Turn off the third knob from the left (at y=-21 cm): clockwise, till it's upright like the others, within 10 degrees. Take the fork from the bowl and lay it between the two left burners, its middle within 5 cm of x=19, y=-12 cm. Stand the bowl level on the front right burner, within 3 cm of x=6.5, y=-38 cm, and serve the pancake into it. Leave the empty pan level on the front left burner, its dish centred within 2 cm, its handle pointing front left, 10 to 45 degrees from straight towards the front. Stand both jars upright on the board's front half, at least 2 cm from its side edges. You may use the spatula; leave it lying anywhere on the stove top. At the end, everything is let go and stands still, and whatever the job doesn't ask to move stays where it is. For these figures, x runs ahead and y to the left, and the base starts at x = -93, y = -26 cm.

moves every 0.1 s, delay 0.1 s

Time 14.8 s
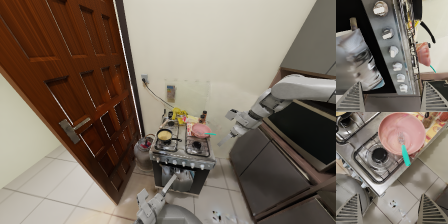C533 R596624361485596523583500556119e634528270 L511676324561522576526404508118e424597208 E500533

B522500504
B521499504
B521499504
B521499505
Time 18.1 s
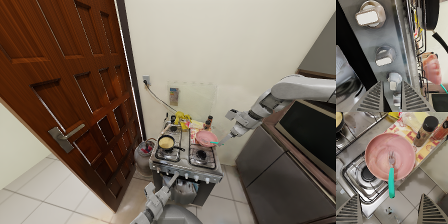C532 R592624362485596523583500556119e631528271 L515679335559522577526404508022e427602217 E500533

L501499502500501500491
L500501500
hold
hold
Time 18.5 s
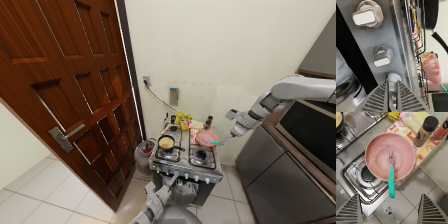C532 R592624362485596523583500556119e631528271 L515679335560522577526404507015e427602217 E500533

L500501501504501506500
L500501501509503512500
L499500501511504515500
L499500501511504515500
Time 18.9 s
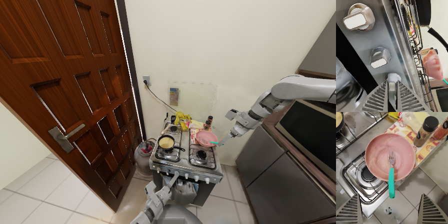C532 R592624362485596523583500556119e631528271 L515679335560522577536407499015e427602217 E500533

L500500501511504514500
L500500502512504514500
L500499502512504514500
L500499502511504514500
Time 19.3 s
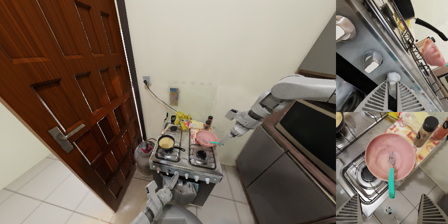C532 R592624362485596523583500556119e631528271 L515679335560523577554418482015e426602218 E500533

L500498502511504514500
L500498502511504514500
L500498502511504514500
L501498502511504514500
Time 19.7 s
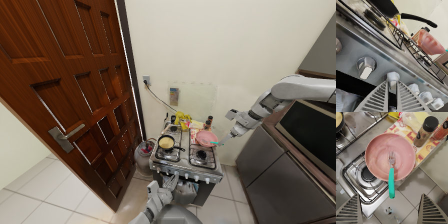C532 R592624362485596523583500556119e631528271 L515679334559523577568435467014e426602220 E500533

L501498502511504513500
L501497502511505513500
L501497503511505513500
L501497503511504512500
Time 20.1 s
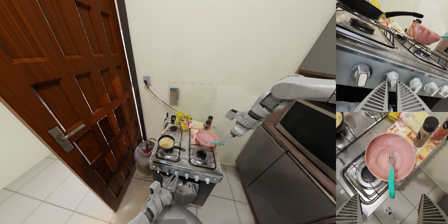C532 R592624362485596523583500556119e631528272 L515679334559524577578458453015e425602222 E500533

L502497503511504512500
L502497502510504512500
L501497502510504512500
L501497502510503512500
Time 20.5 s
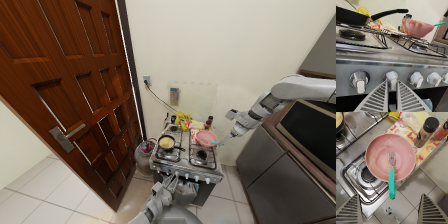C532 R592624362485596523583500556119e631528271 L515679334559524577580479444015e424602224 E500533

L502497502510503512500
L502497502510504511500
L502497502510504511500
L502497502510504511500
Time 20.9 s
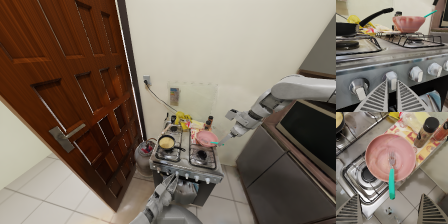C532 R592624362485596523583500556119e631528271 L515679334559524577580499440015e423602225 E500533

L503497502509504511500
L503497502509504511500
L499496497505502506508
L496494493502501502507
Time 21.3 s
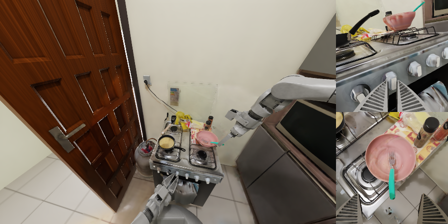C532 R592624362485596523583500556119e631528271 L515678334559523577575519437017e421602226 E500533

L493495489501501500505
L492498490
L490496493500500500519
L487494495500500500518
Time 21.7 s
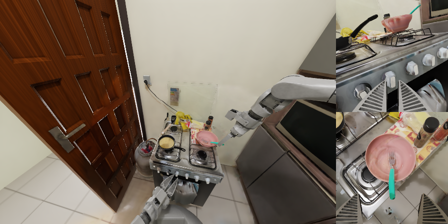C532 R592624362485596523583500556119e631528271 L512677331560523577575519437025e418600224 E500533

L487496495500500500510
L488496495
L490495496
L491496496
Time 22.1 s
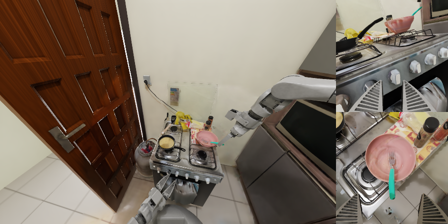C532 R592624362485596523583500556119e631528271 L507675329559523577575519437038e415598221 E500533

L492496497
L493496497
L493496497
L494496498
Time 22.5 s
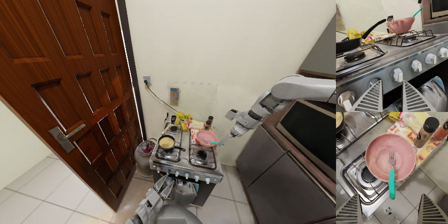C532 R592624362485596523583500556119e631528271 L504674328559523577575519437038e413596220 E500533

L494496498
L495497498
L496497498
L496497499
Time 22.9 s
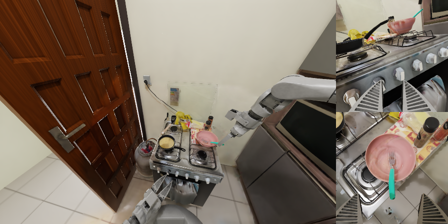C532 R592624362485596523583500556119e631528271 L502674327559523577575519437038e411595219 E500533

L496497499
L496497499
L497497499
L498497500
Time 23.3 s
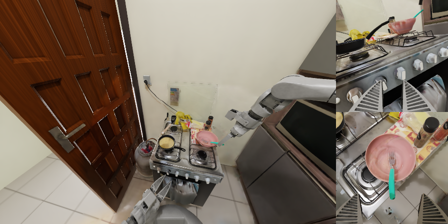C532 R592624362485596523583500556119e631528271 L500673326559523577575519437038e410594219 E500533

L498497500
L497498500
L498498499
L498498499
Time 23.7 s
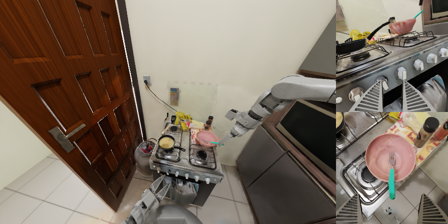C532 R592624362485596523583500556119e631528271 L499673326559523577575519437038e409594219 E500533

L497498500
L497497500
L498497500
L498498499
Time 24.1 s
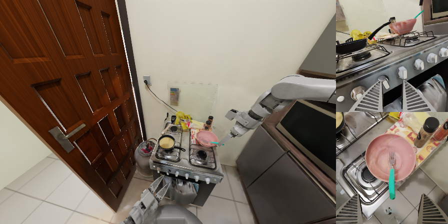C532 R592624362485596523583500556119e631528271 L498672326559523577575519437038e409593218 E500533

L498498499
L498498500
L499498500
L499498500
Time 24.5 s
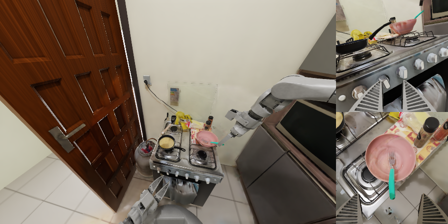C532 R592624362485596523583500556119e631528271 L497672325559523577575519437038e408593218 E500533

L500498501
L500498501
L500498501
L500498501
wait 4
R499506502501499499494
R498511504501498499494
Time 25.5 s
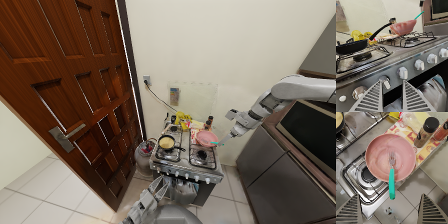C532 R592624362485596523583499556117e631528272 L497672326559523577575519437038e408592218 E500533

R497515503500498499488
R498516504501498499488
R499516504501498499488
R499516503501498498488e498493505
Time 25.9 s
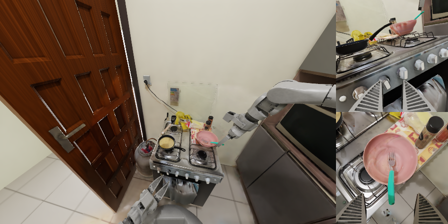C532 R591629364485596524581498558100e631528273 L497672326559523577575519437038e408592218 E500533

R499516504500499498488e498491506
R496505513502499500488
R497510508501499500488
R498510502500500500488
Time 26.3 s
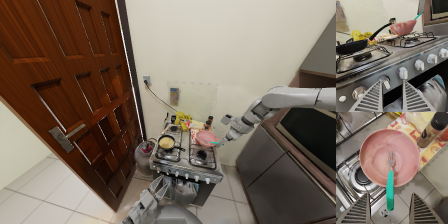C532 R591635366486596525580496560078e630527275 L497672326559523577575519437038e408592218 E500533

R499507501500500500488
R499504500500500500488
R499502500500500500488e500495501
R499502499500500500488e500494501
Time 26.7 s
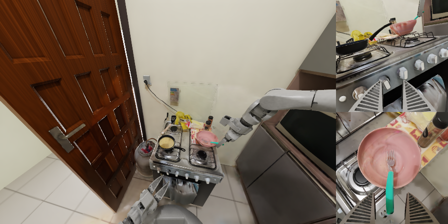C532 R591637365487596524580496560060e630527276 L497672326559523577575519437038e408592218 E500533

R499496505501500500488
R498497503501500501488
R499499501500500501488
R499500500500500500488
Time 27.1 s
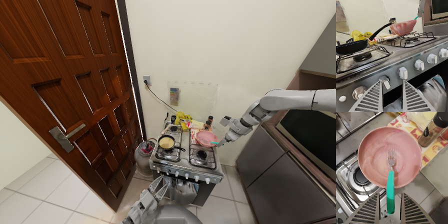C532 R590637365486596525580496559040e630526276 L497672326559523577575519437038e408592218 E500533

R501500501500500499488
R499500500500500500488
R500501499500500500488
R500501499500500500488
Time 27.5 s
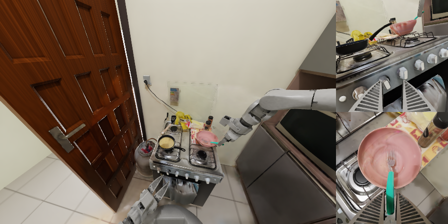C532 R591637366487596525580496560020e630526276 L497672326559523577575519437038e408592218 E500533

R500500500500500500490
R500500501500500500492
R500500501500500500495
R500500500500500500495
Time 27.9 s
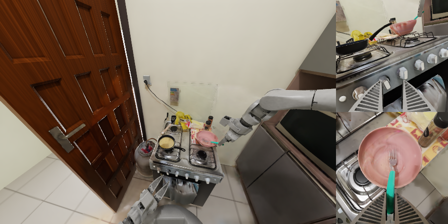C532 R590637366487596525580496560014e630526276 L497672326559523577575519437038e408592218 E500533

R500495500500500500504
R500489500
R500485498
R500484499
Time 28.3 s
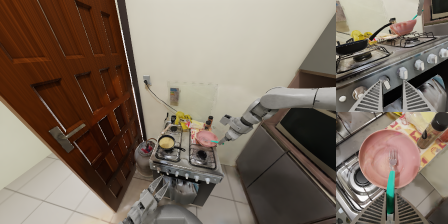C532 R591634366487596525580495560014e630525275 L497672326559523577575519437038e408592218 E500533

R500484500
R500487499
R499487499e499488500
R499485499e499486500
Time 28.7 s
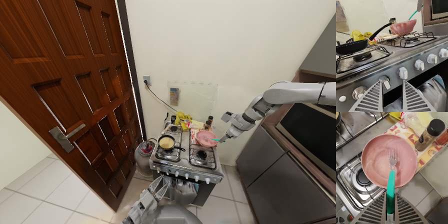C532 R591630365487596525580496560014e630523275 L497672326559523577575519437038e408592218 E500533

R499479507
R500482503
R502485499
R501487499
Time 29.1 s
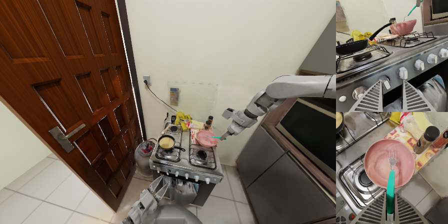C532 R590622366487596525580496560014e630519275 L497672326559523577575519437038e408592218 E500533

R500493499e499490500
R500497499e499492501
R500495505
R500497503
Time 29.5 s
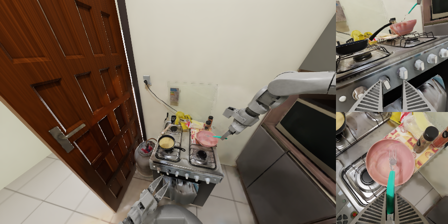C532 R591621365487596524580496560014e630517274 L497672326559523577575519437038e408592218 E500533

R500498502
R500498502
hold
hold
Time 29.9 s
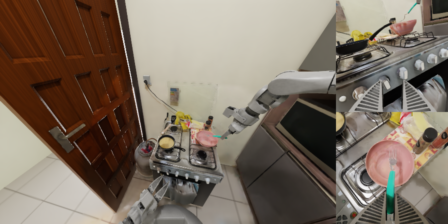C532 R590620366487596525580496560014e629517275 L497672326559523577575519437038e408592218 E500533

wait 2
R500500504e499500503
R501499513501498499500e497500508
R501501523502496498500e495501514
R499503534504494498500e492503520
R493506540504491498500e490507525
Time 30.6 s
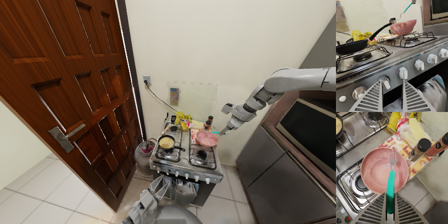C532 R590618374487595528578492563014e628517279 L497672326559523577575519437038e408592218 E500533

R484509543504489498500e486512531
R474516542503487499500e482518534
R464523538502485500500e479524535
R455530531500483502500e476531535
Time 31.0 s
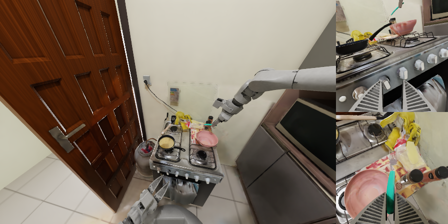C532 R582617395483592534566485574014e622522291 L497672326559523577575519437038e408592218 E500533

R448537521498483503500e474538532
R445543511497484504500e472544528
R445549500495485505500e472547521
R450552490494487505500e472547515
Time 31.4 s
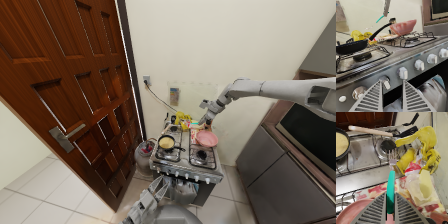C532 R560626407471591530547487587014e611535303 L497672326559523577575519437038e408592218 E500533

R455552483493489505500e475545509
R463549478493491505500e477541504
R471543477494493504500e482535501
R480535479495495503500e486527499
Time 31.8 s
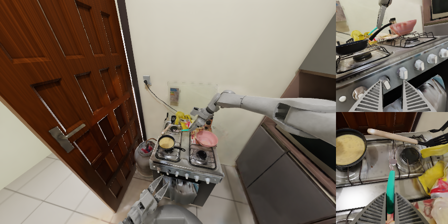C532 R543642403460590519534495594014e601551307 L497672326559523577575519437038e408592218 E500533

R488523485496497502500e491517499
R495513492e495508500
R499506497
R500503498
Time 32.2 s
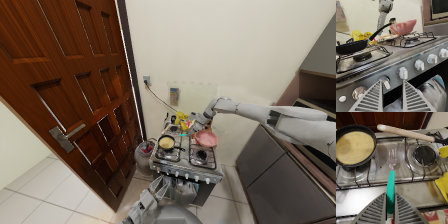C532 R539649399458590514531500595014e598557307 L497672326559523577575519437038e408592218 E500533

R501503498
R501503499
R501503499
R501502499
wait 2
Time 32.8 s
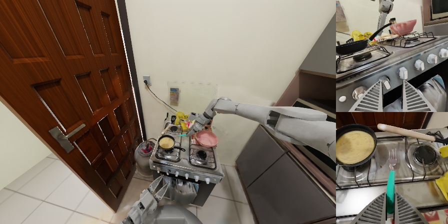C532 R539649398458590514531500595014e598558307 L497672326559523577575519437038e408592218 E500533

hold
R495504501
R490507502
R487509504501500501500
R488508504
R488508504501500503500
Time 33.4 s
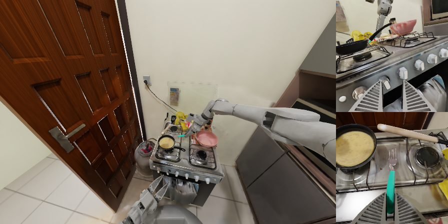C532 R535653399457589514531500595015e595559307 L497672326559523577575519437038e408592218 E500533

R486508504501500504500
R486509503501500504500
R486508503501500505500
R486508504501500505500
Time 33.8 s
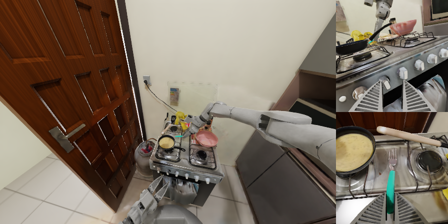C532 R531655400453587515530499595015e593562307 L497672326559523577575519437038e408592218 E500533

R487509504501501504500
R486509503501501505500
R487509503501500505500
R488510503501500505500
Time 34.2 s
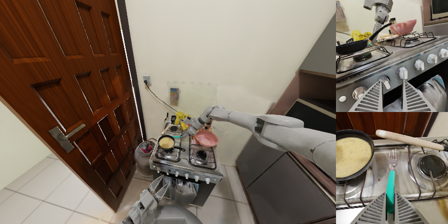C532 R527659402449584517530499595015e590566307 L497672326559523577575519437038e408592218 E500533

R487509503501500505500
R490508501500500504500
R494504500499501502515
R495501499499501501515
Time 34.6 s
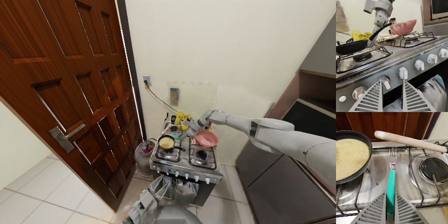C532 R524662403445581518530499595017e586569307 L497672326559523577575519437038e408592218 E500533

R497499500500501501511
hold
hold
hold
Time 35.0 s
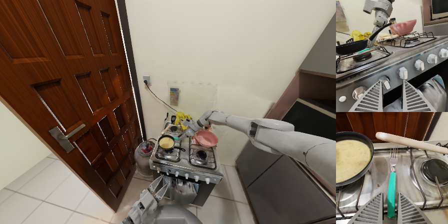C532 R522662403444581518530500595028e586569306 L497672326559523577575519437038e408592218 E500533

hold
R500494501
R500488501
R501484502
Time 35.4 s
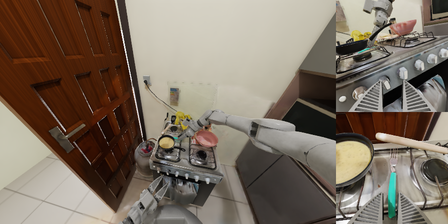C532 R522661402444581518531500595028e588568306 L497672326559523577575519437038e408592218 E500533

R501483502
R501483502
R501483502
R501483502
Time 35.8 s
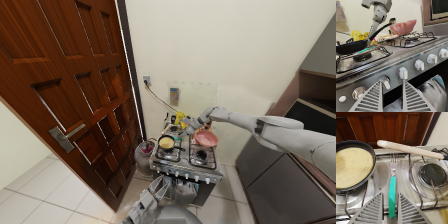C532 R522655402444581518531500595028e590566306 L497672326559523577575519437038e408592218 E500533

R500486502
R500492502
R500496502
R500498501
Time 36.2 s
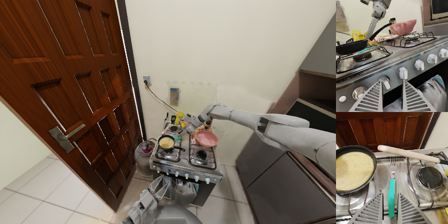C532 R523652403444581518531500595028e592564307 L497672326559523577575519437038e408592218 E500533

R500498501
R500498501
R500498501
hold
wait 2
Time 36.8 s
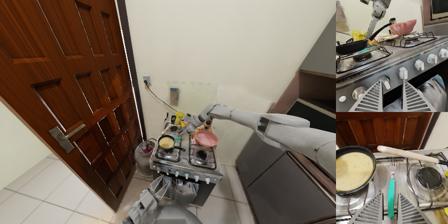C532 R523651403444581518531500595028e592564307 L497672326559523577575519437038e408592218 E500533

hold
R497498501e499499502
R490492505502500501500e501495502
R481484509504501502500e504491503
R475476512506502503500e507487503
R471471511506503504500e510483503
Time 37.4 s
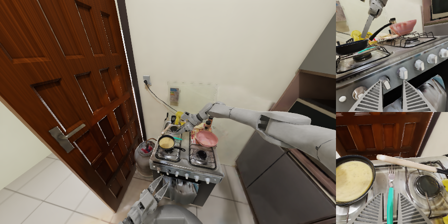C532 R517646405442578522533498595028e593561308 L497672326559523577575519437038e408592218 E500533

R470470507505505504500e511480503
R472470502504506503500e513477503
R476475494503507502500e515474501
R482481486501508500500e516473500
